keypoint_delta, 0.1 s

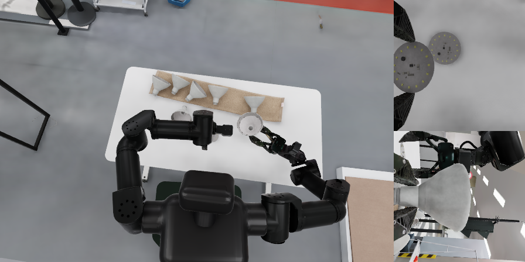R 277 1141 379, -86 -14 50, 51 -7 86, 33. L 61 1248 369, 8 100 6, -7 7 -100, 76. Camera 1354, 1 95 31, 100 -1 0

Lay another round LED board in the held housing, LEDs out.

R500500500517497529483502471 L478436506498498509507501486
